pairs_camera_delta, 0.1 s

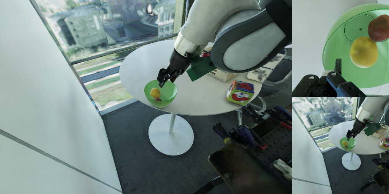R 91 -62 509, -23 52 82, -80 38 -46, 66. Camera 448, -8 -70 -71

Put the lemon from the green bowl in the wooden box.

position x=-20 y=+5 z=+7 rotation rx=+0.8 ry=-2.0 rz=-1.5
